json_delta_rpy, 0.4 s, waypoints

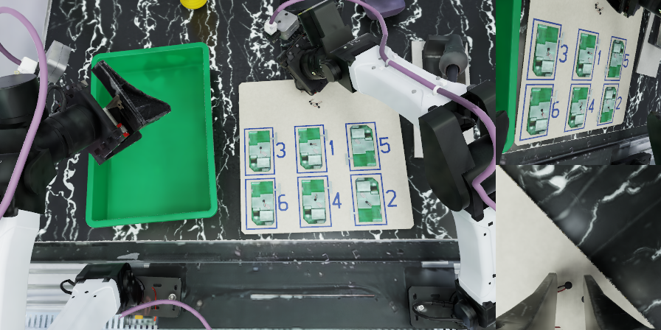R 444 -16 25, 37 45 -81, 78 -63 1, 15. L 258 228 257, 68 -41 -61, 19 -71 68, 87. Camera 3 11 850, 29 9 -95, 4 -100 -8

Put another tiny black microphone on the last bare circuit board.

{"right": {"position": {"x": -1.6, "y": -2.0, "z": -5.1}, "rotation": {"roll": -0.4, "pitch": 0.4, "yaw": -0.5}, "grip": 0.17}, "left": {"position": {"x": -0.1, "y": -1.0, "z": 0.7}, "rotation": {"roll": -0.2, "pitch": -0.1, "yaw": -0.3}}}
